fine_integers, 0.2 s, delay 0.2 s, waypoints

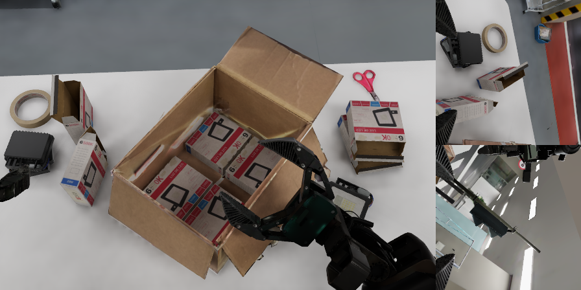R 422 -66 296, 55 76 34, 46 -62 63, 94. L 531 305 190, 70 -26 -66, -36 -93 -1, 94. Camera 156 -13 838, 48 -7 -88, -14 -99 0
42156,-6633,29586,-11404,-12748,-24342,9440,53098,30549,18973,26959,-5033,12144,9440

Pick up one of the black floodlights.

42544,-6309,29527,-11963,-12468,-23329,8216,54925,31425,16629,27627,-4671,11133,9440
